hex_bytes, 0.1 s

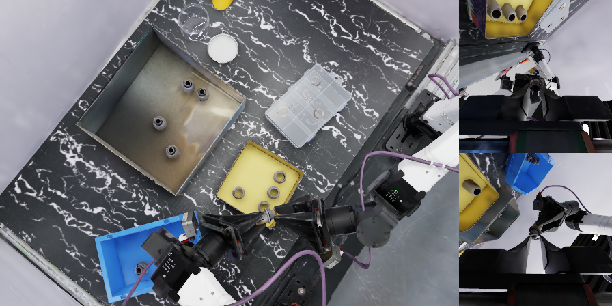R 109 808 -21, -94 32 -16, -13 -73 -68, 26. L 58 812 -30, 62 54 57, -25 -55 80, 25. Camera 1027, 0 99 14, 100 0 0

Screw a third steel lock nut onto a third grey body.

800800800803805813FFF800800800800800800FFF
